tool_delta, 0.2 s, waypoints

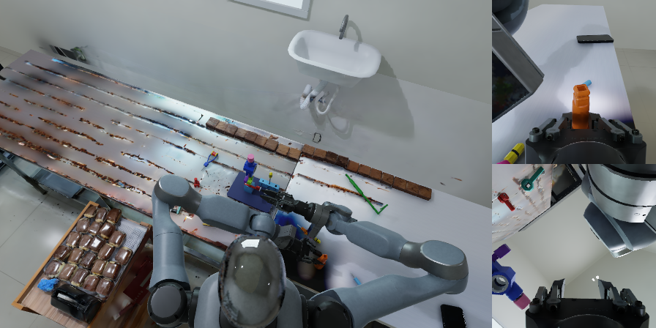R 80 969 529, -94 -16 31, -15 -61 -78, 49. L 320 1170 344, 82 50 -26, -30 0 -95, 24. Camera 1229, 1 83 56, 100 -2 0

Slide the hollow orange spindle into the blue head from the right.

R488492474501499500501 L500500500500500500487
